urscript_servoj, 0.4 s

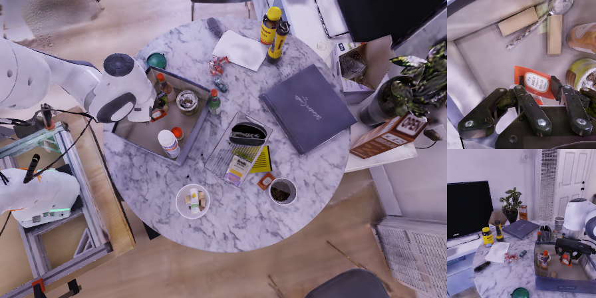R joints -5 13 17 -149 -9 163 91, 420 114 104, 0 3 -100, 95 32 1, 43. Camera 500 -288 942, 10 20 -98, 90 -44 0
servoj([-0.0862, 0.2279, 0.3054, -2.6066, -0.1614, 2.8411, 1.5928])
rq_move(131)

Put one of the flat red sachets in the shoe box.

servoj([0.0824, 0.5012, 0.1062, -2.5196, -0.2980, 3.0255, 1.7255])
rq_move(247)
